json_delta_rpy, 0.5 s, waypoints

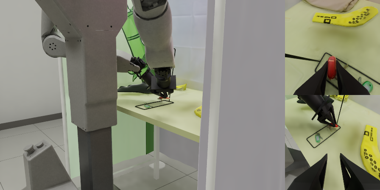R 243 -208 93, 52 53 -67, 74 -67 4, 35. L 364 -80 41, 38 -60 -70, -85 -53 0, 22. Camera -518 -1061 338, 59 78 -22, 80 -60 -1

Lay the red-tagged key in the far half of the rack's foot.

{"right": {"position": {"x": -1.8, "y": 2.0, "z": -0.5}, "rotation": {"roll": -0.2, "pitch": -0.1, "yaw": 0.2}, "grip": 0.40}, "left": {"position": {"x": -2.0, "y": 4.0, "z": -18.0}, "rotation": {"roll": -0.3, "pitch": 0.2, "yaw": 0.0}, "grip": 0.13}}
